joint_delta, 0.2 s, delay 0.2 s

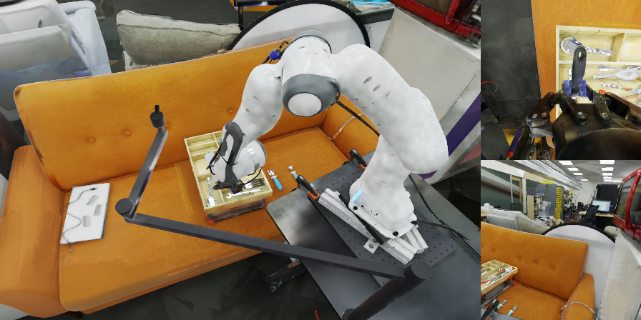R joints 55 49 -6 -124 45 172 105, 372 329 216, 0 2 -100, 98 -18 0, 50. Camera -259 655 1265, 55 -31 -78, -49 -87 0

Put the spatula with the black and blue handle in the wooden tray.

R492551510543505510498460
